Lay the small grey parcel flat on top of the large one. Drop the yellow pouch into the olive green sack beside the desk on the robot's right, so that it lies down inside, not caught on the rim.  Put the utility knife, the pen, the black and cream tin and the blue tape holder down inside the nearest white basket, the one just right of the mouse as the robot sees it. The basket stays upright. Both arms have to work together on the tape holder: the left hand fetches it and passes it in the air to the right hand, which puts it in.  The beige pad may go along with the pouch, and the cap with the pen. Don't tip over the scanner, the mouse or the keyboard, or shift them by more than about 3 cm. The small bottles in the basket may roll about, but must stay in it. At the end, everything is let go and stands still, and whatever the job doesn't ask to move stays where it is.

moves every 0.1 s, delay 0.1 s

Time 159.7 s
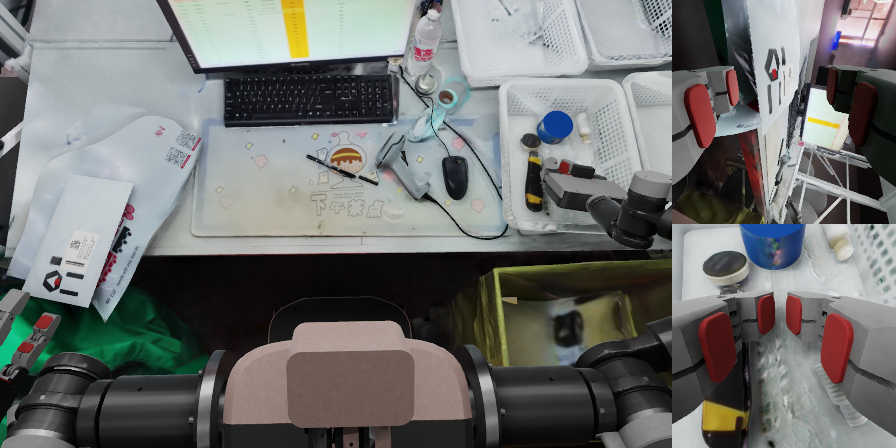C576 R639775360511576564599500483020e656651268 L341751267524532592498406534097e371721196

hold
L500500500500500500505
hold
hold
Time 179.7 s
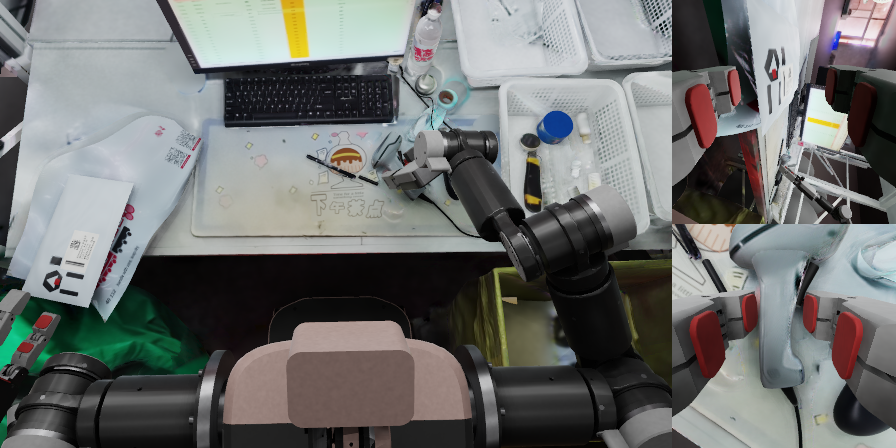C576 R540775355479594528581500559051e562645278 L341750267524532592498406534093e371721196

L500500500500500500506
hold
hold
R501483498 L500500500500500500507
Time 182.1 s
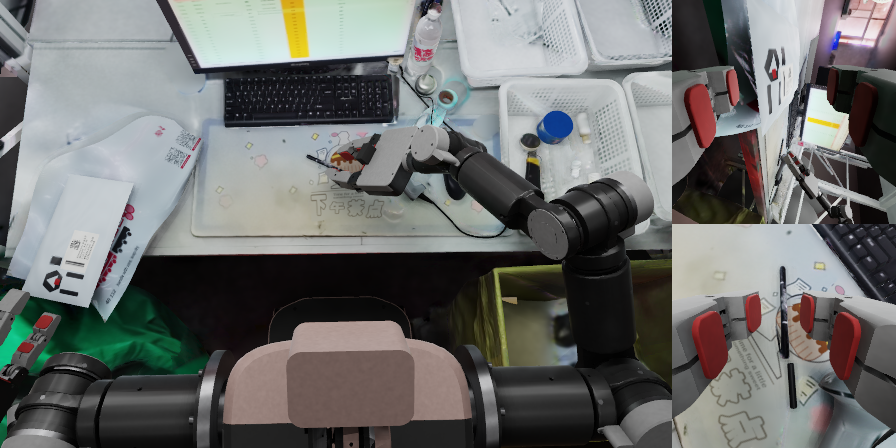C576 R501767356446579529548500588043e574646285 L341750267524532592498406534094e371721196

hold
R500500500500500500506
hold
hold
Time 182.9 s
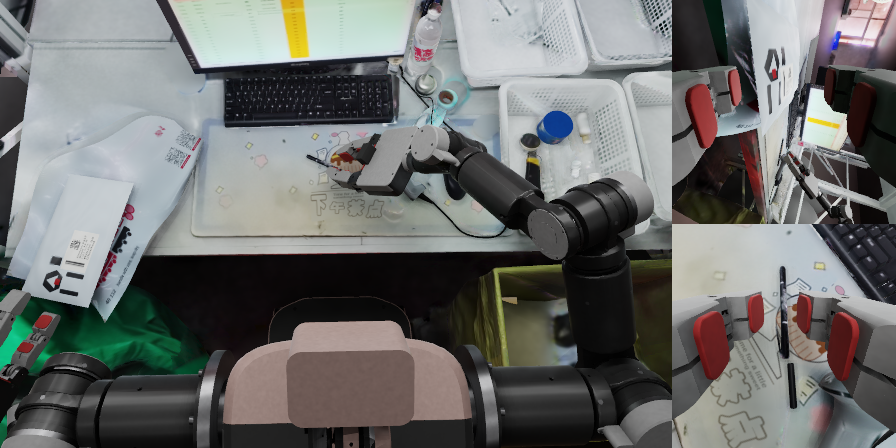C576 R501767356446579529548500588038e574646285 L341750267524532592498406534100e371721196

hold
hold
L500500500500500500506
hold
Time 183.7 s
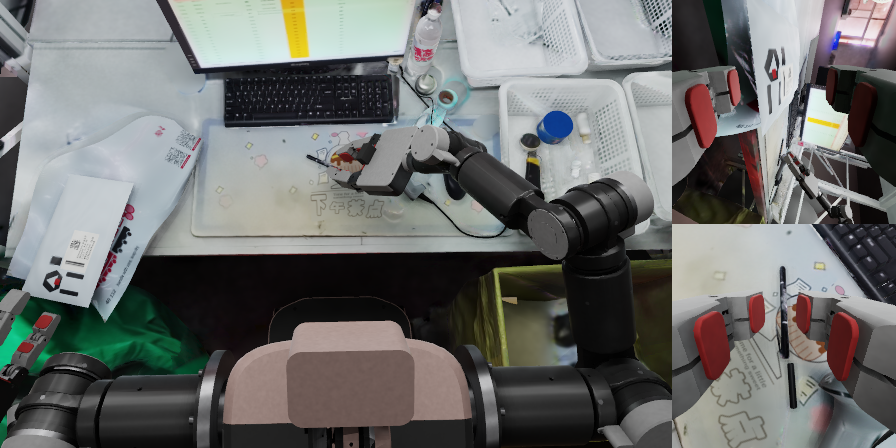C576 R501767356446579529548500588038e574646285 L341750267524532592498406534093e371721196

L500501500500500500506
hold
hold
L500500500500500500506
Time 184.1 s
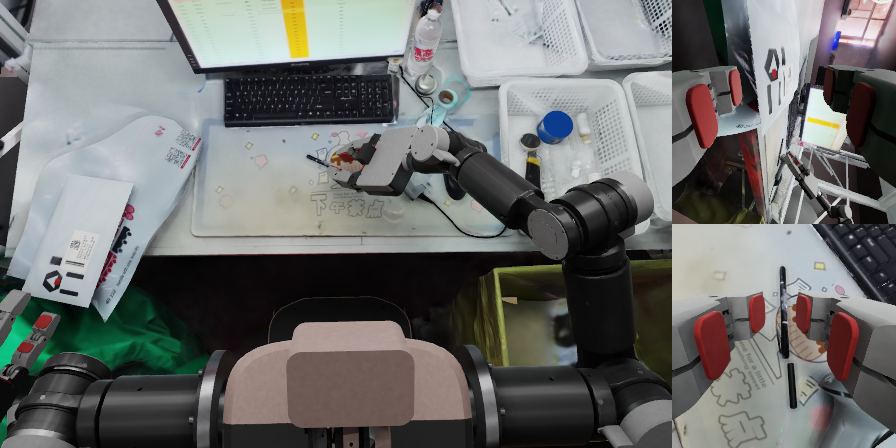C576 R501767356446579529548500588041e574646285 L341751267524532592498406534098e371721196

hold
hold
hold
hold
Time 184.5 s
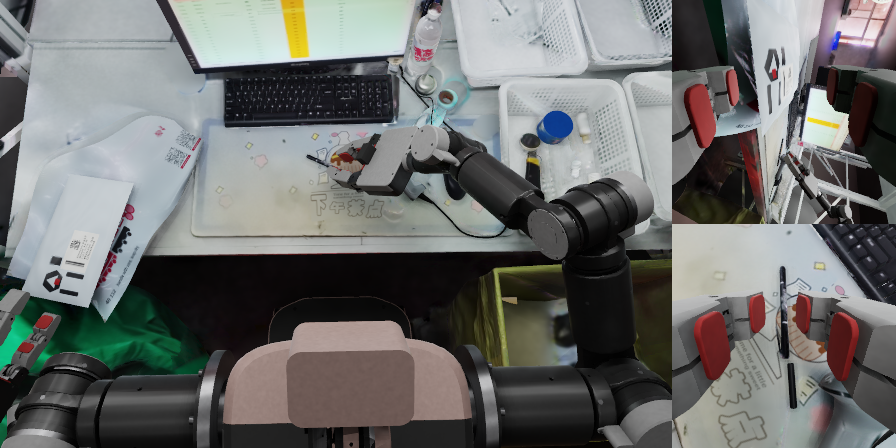C576 R501767356446579529548500588040e574646285 L341751267524532592498406534098e371721196

hold
hold
hold
hold
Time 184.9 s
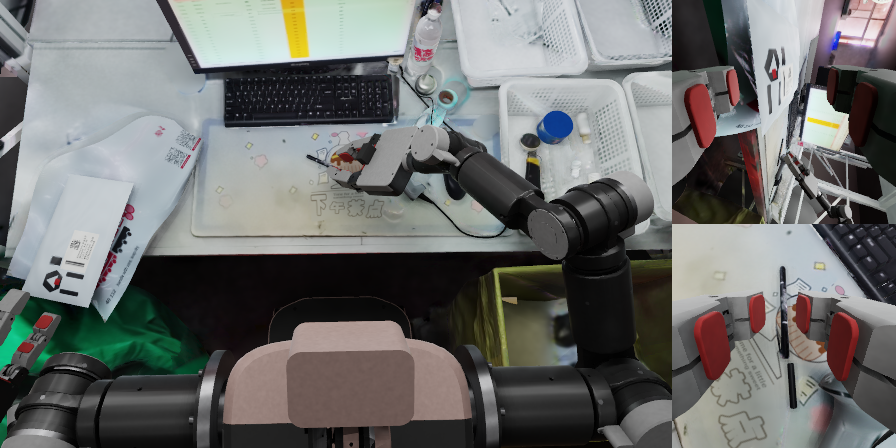C576 R501767356446579529548500588042e574646285 L341751267524532592498406534095e371721196

hold
hold
hold
hold
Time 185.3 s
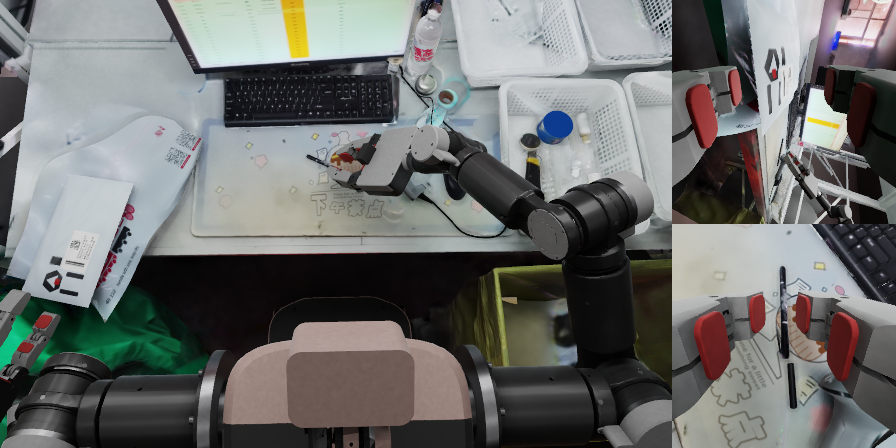C576 R501767356446579529548500588042e574646285 L341751267524532592498406534098e371721196

hold
hold
hold
L500500500500500500505
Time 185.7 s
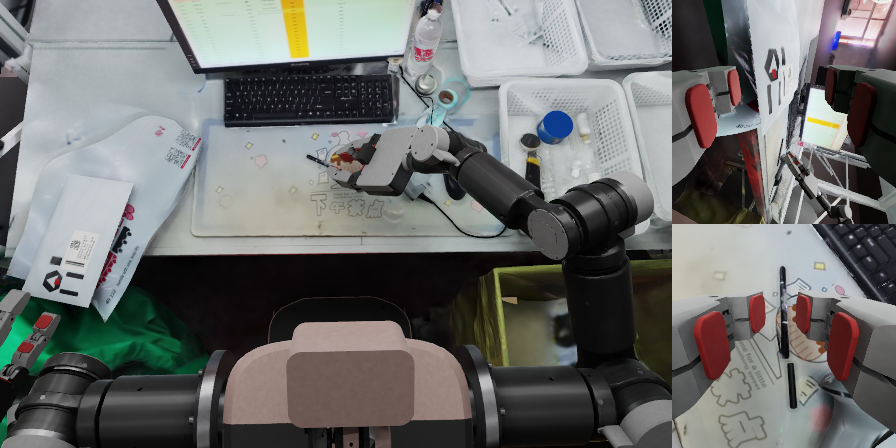C576 R501767356446579529548500588042e574646285 L341751267524532592498406534099e371721196

hold
hold
L500500500500500500505
hold
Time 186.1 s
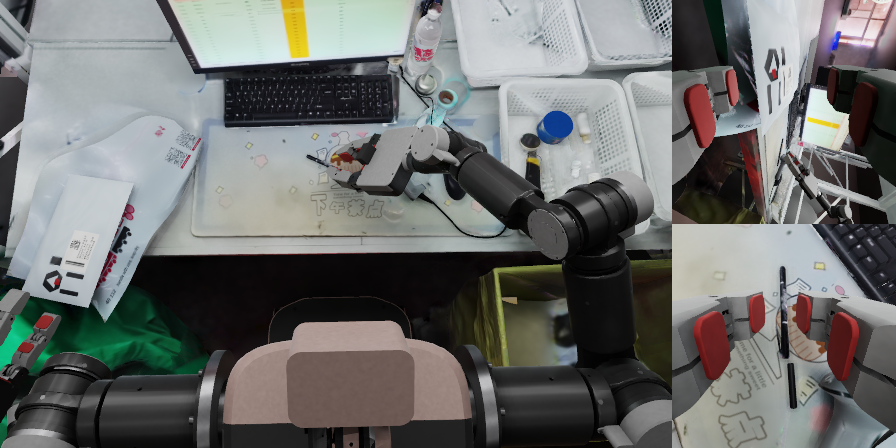C576 R501767356446579529548500588042e574646285 L341751267524532592498406534094e371721196

hold
L500500500500500500506
hold
hold
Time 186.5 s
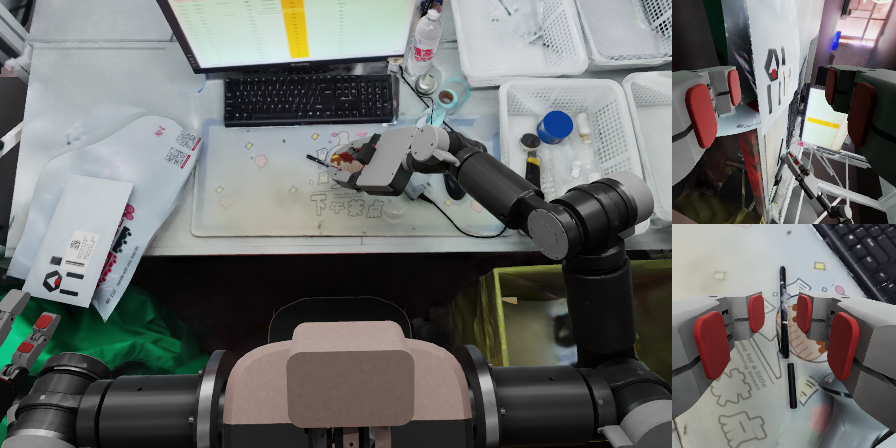C576 R501767356446579529548500588042e574646285 L341751267524532592498406534092e371721196

L500500500500500500506
hold
hold
L500500500500500500506
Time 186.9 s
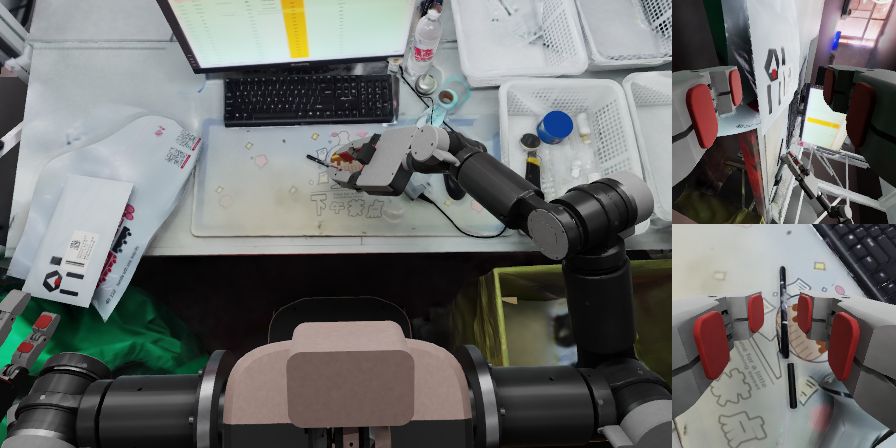C576 R501767356446579529548500588041e574646285 L341751267524532592498406534098e371721196

hold
hold
L500500500500500500506
hold
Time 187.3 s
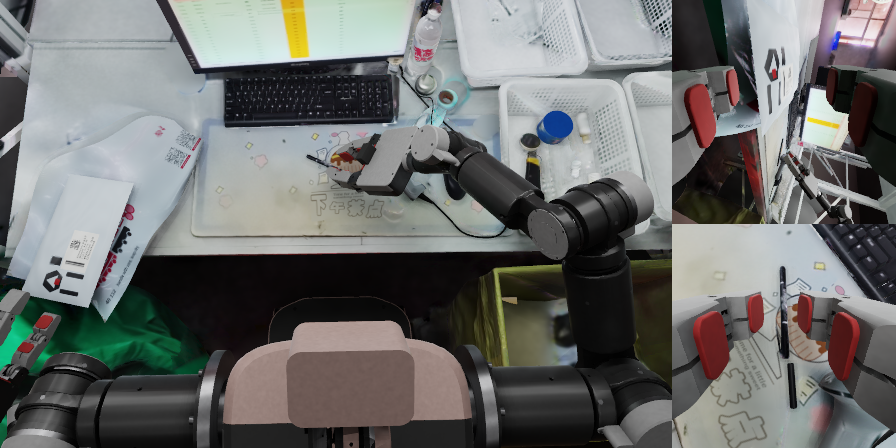C576 R501767356446579529548500588042e574646285 L341751267524532592498406534098e371721196

hold
L500500500500500500505
hold
hold
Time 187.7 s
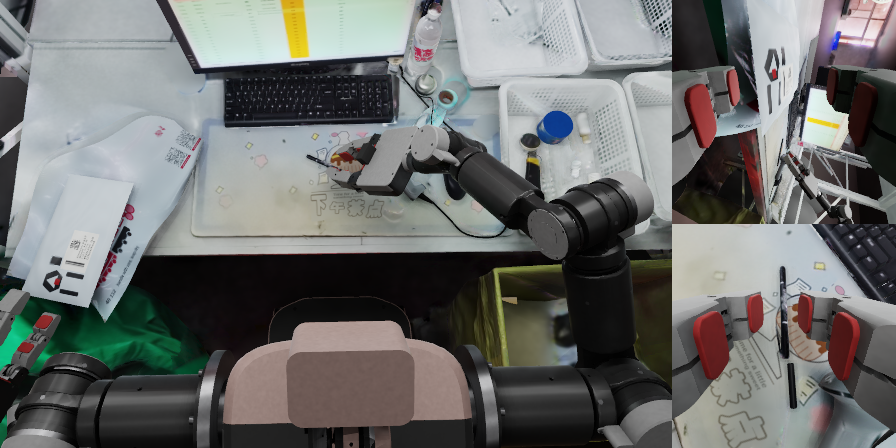C576 R501767356446579529548500588040e574646285 L341751267524532592498406534096e371721196

hold
hold
hold
hold
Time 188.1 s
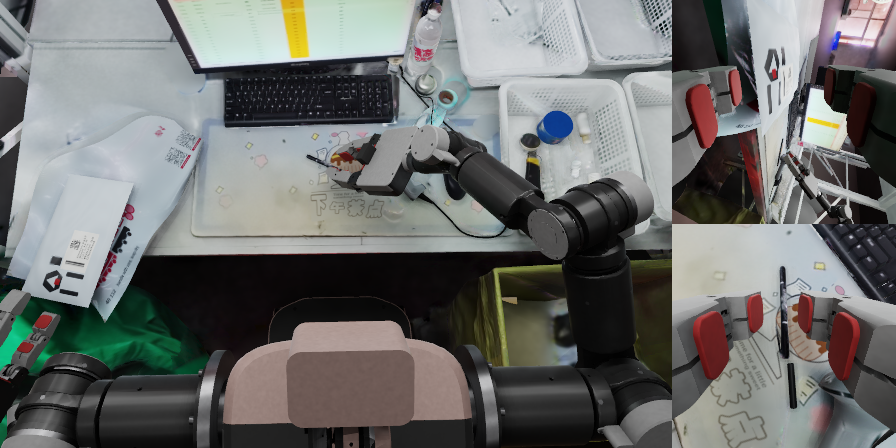C576 R501767356446579529548500588042e574646285 L341751267524532592498406534097e371721196

hold
R491507506501499503496
R483513511502498505500
R487516509502498504500
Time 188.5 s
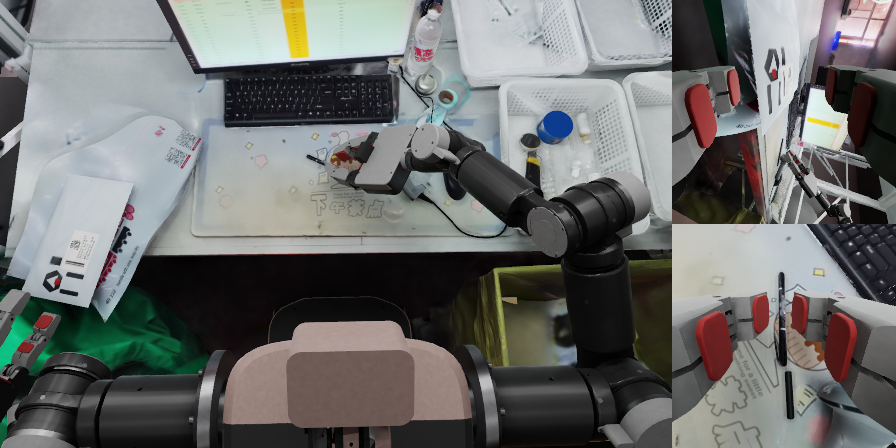C576 R498769358442576530546500589036e575650287 L341751267524532592498406534099e371721196

R492518504501499503500
R496514502
R499512500 L500500500500500500505
R500506499
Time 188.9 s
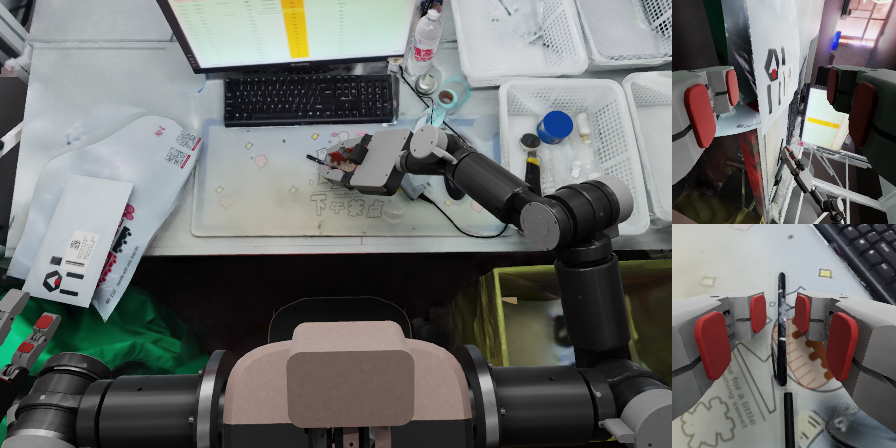C576 R495775360440574530545501589035e576657290 L341751267524532592498406534095e371721196

R500502499
Re495500498 L500500500500500500505
Re495499498
R500500501500500499495
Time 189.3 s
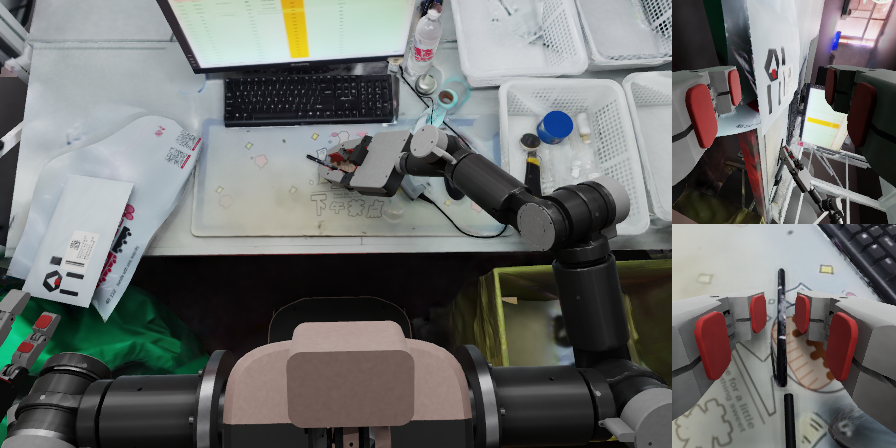C576 R495776360440574530546501589031e575658290 L341751267524532592498406534093e371721196

L500500500500500500506
R500500500500500500507
hold
L500500500500500500506
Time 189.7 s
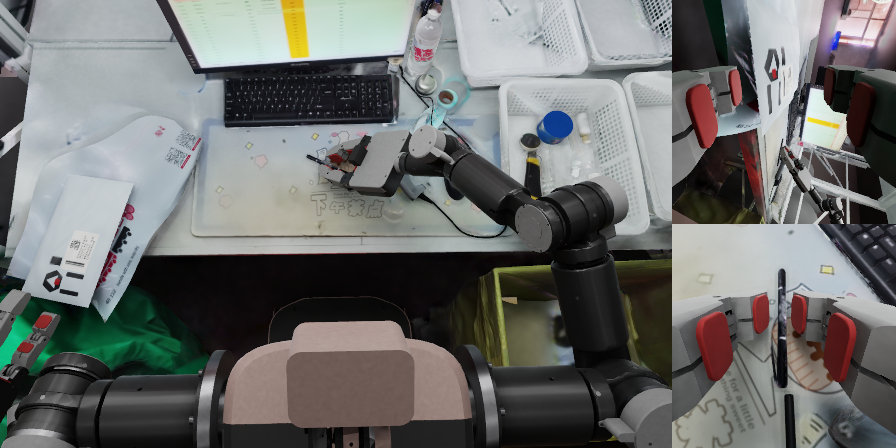C576 R495776360440574530546501589028e574658290 L341751267524532592498406534098e371721196

R500500500500500500505
hold
L500500500500500500506
hold
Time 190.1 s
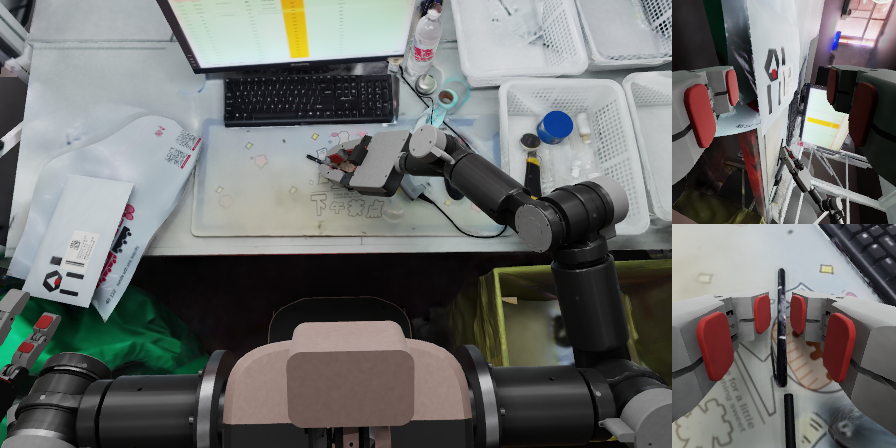C576 R495776360440574530546501589027e574658290 L341751267524532592498406534096e371721196

hold
L500500500500500500506
hold
R500500500500500500505
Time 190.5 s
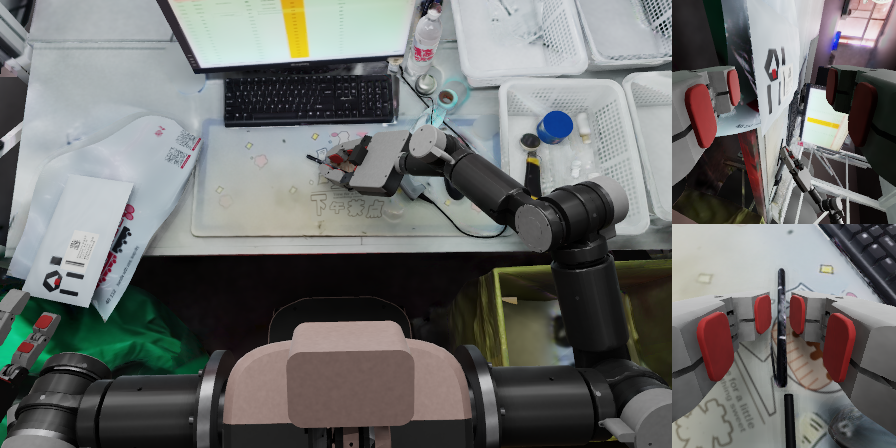C576 R495776360440574530546501589031e574658290 L341751267524532592498406534095e371721196

L500500500500500500505
hold
hold
hold
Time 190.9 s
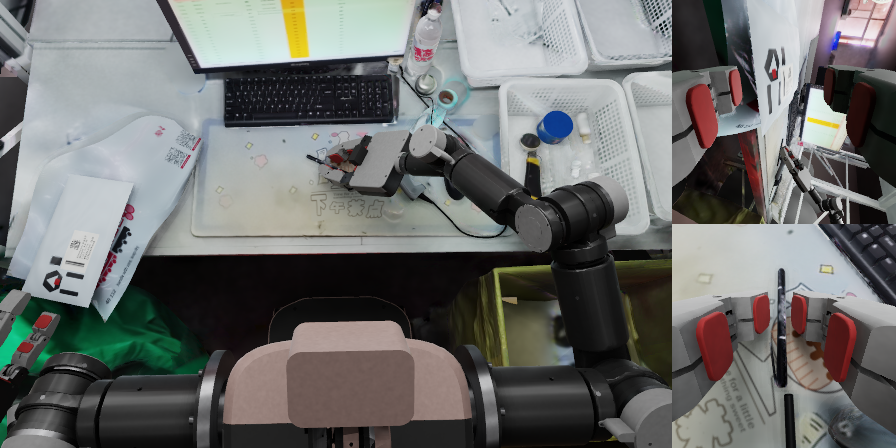C576 R495776360440574530546501589032e574658290 L341751267524532592498406534098e371721196

hold
hold
R500500500500500500505
hold
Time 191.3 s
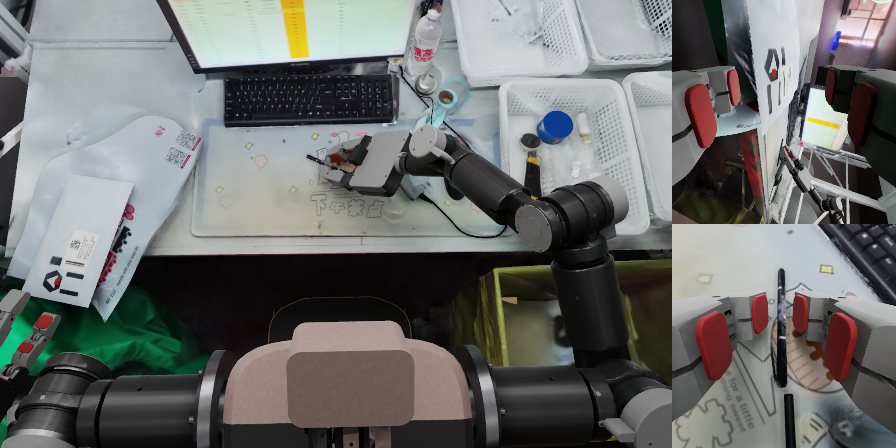C576 R495776360440574530546501589031e574658290 L341751267524532592498406534099e371721196

hold
hold
R500500500500500500505 L500500500500500500505
hold
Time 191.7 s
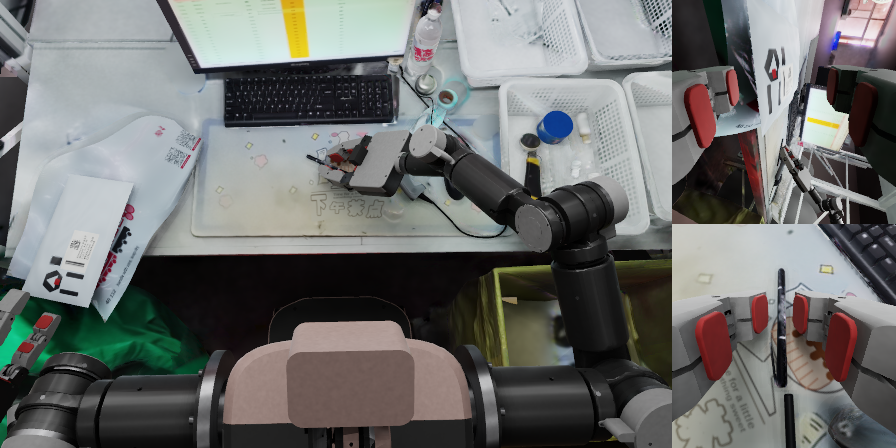C576 R495776360440574530546501589027e574658290 L341751267524532592498406534094e371721196

hold
R500500500500500500505 L500500500500500500505
hold
hold
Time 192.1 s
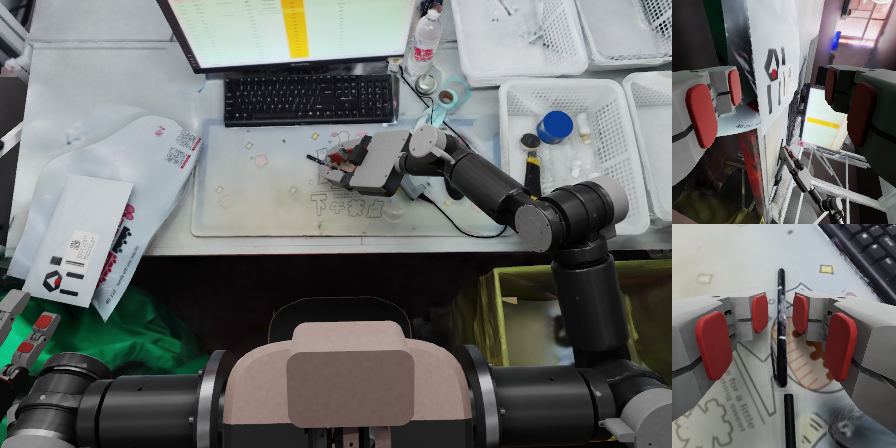C576 R495776360440574530546501589026e574658290 L341751267524532592498406534093e371721196

L500500500500500500506
hold
hold
L500500500500500500506
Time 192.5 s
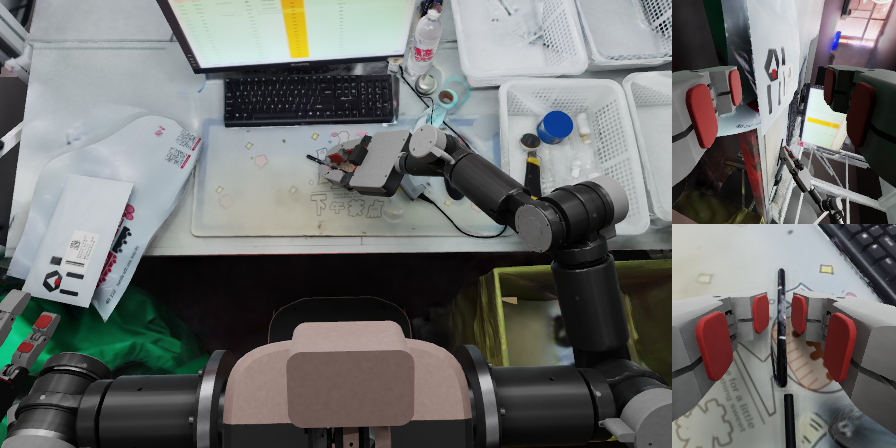C576 R495776360440574530546501589028e574658290 L341751267524532592498406534098e371721196

R500500500500500500505
hold
L500500500500500500506
hold
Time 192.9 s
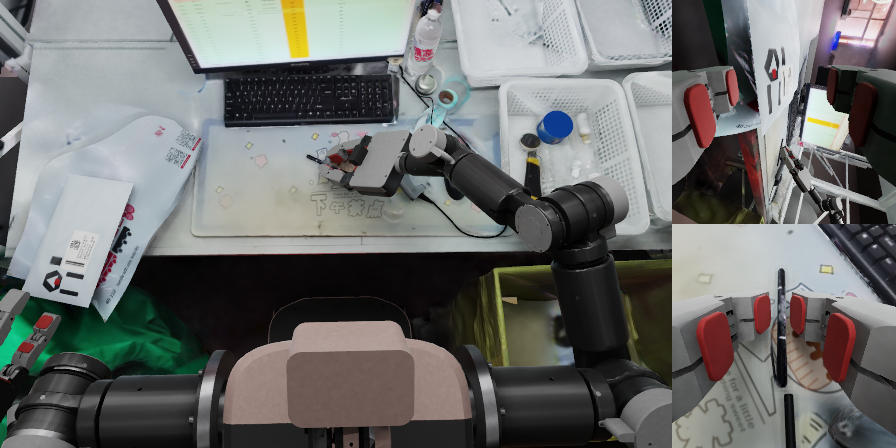C576 R495776360440574530546501589028e574658290 L341751267524532592498406534096e371721196

hold
L500500500500500500506
hold
R500500500500500500505
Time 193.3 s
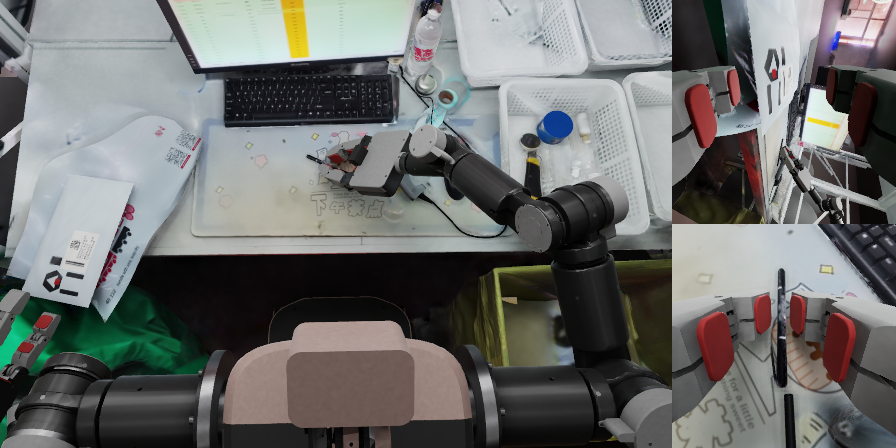C576 R495776360440574530546501589032e574658290 L341751267524532592498406534092e371721196

L500500500500500500505
hold
hold
R500500499500500500505 L500500500500500500505
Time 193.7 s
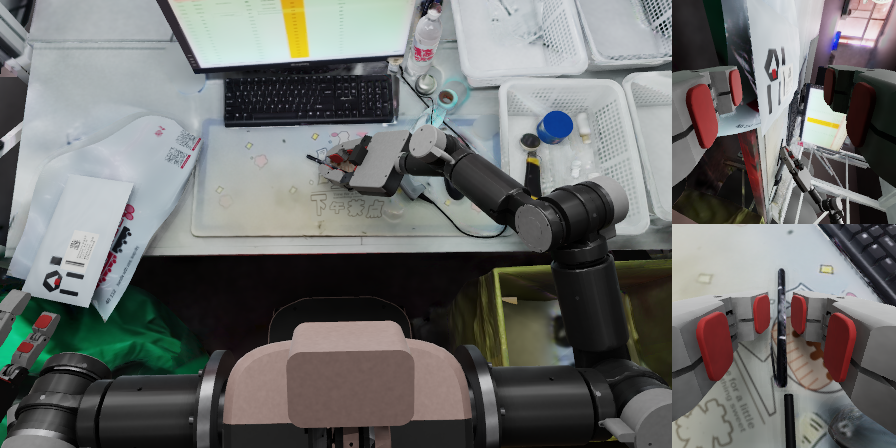C576 R495776360440574530546501589032e574658290 L341750267524532592498406534097e371721196

hold
hold
R500500501500500500505
hold
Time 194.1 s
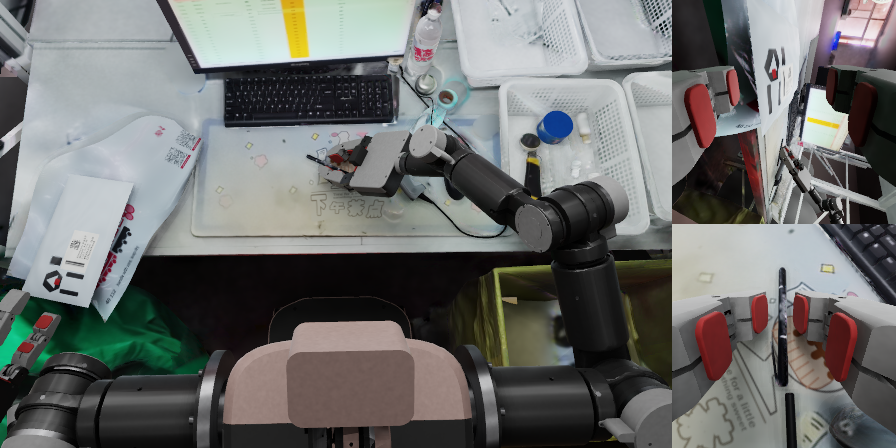C576 R495775360440574530545501589031e574658290 L341750267524532592498406534099e371721196

hold
hold
hold
hold
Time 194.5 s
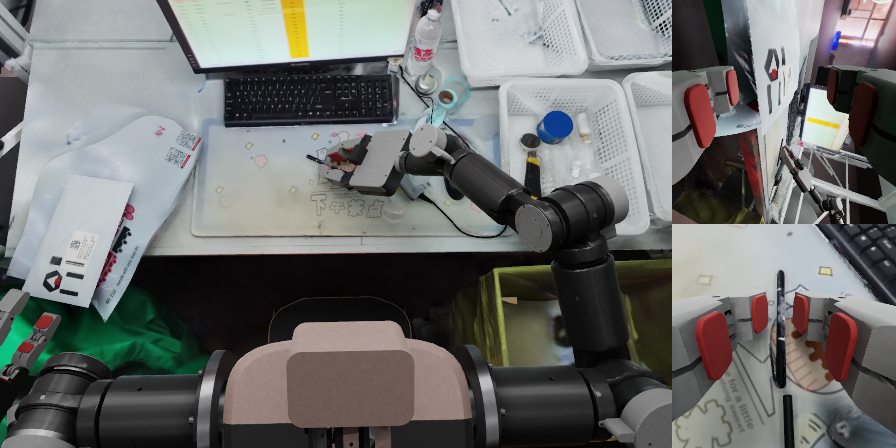C576 R495775360440574530545501589027e574658290 L341750267524532592498406534095e371721196

hold
R500500500500500500505
hold
hold
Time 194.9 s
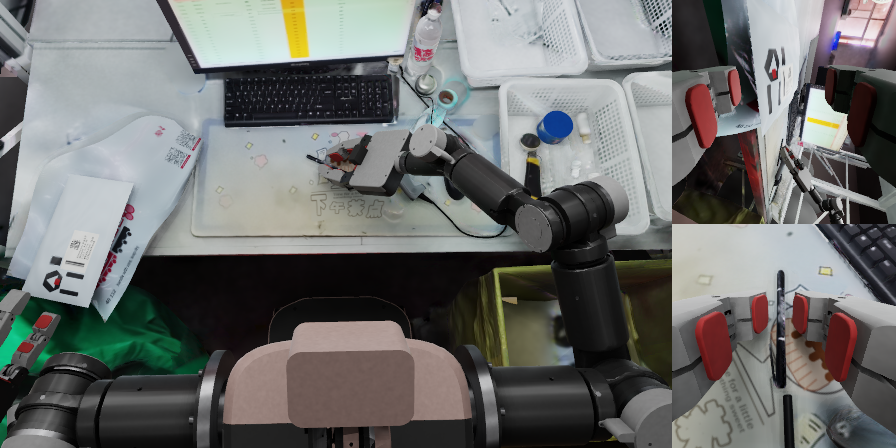C576 R495775360440574530545501589026e574658290 L341750267524532592498406534094e371721196

L500500500500500500505
hold
hold
L500500500500500500506
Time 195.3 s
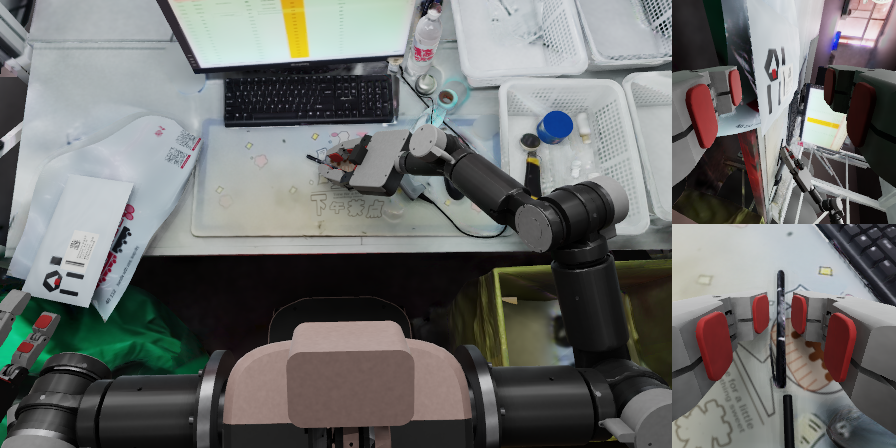C576 R495775360440574530545501589028e574658290 L341750267524532592498406534098e371721196

R500500500500500500505
hold
L500500500500500500506
hold
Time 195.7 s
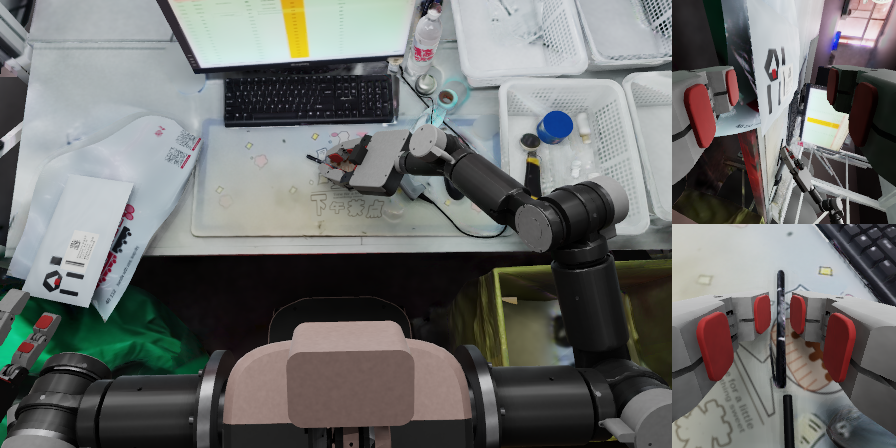C576 R495775360440574530545501589028e574658290 L341750267524532592498406534096e371721196

hold
L500500500500500500506
hold
R500500500500500500505
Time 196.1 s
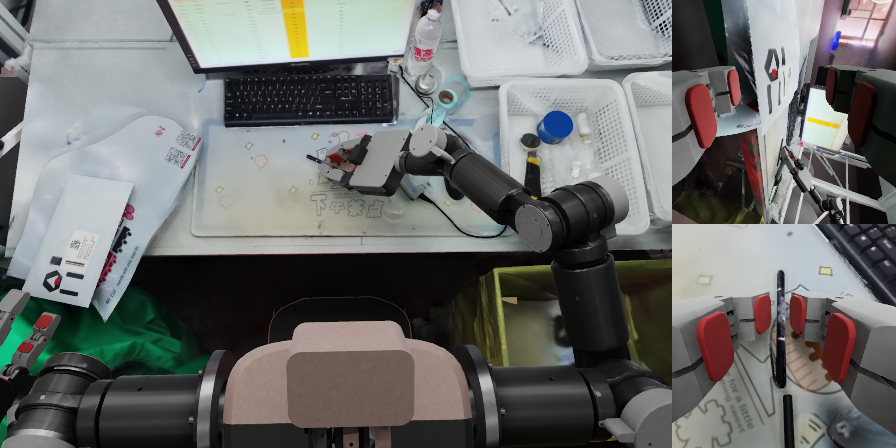C576 R495775360440574530545501589031e574658290 L341750267524532592498406534092e371721196

L500500500500500500506
hold
hold
R500500500500500500505 L500500500500500500505
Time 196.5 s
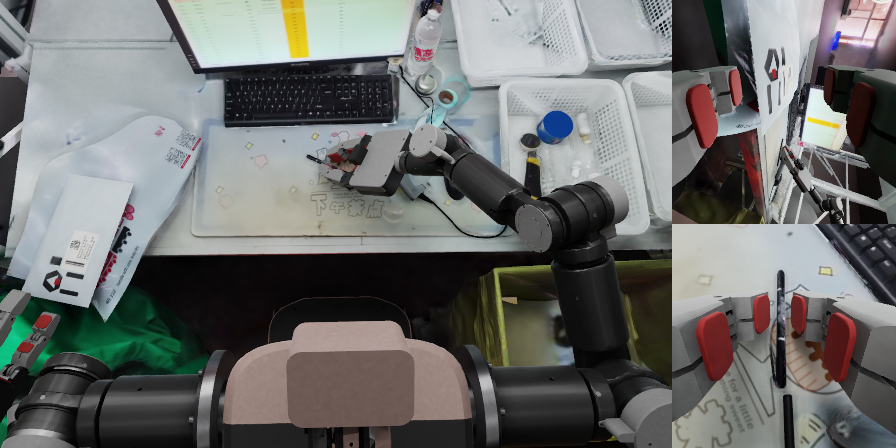C576 R495775360440574530545501589030e574658290 L341751267524532592498406534098e371721196

hold
hold
R500500500500500500505
hold
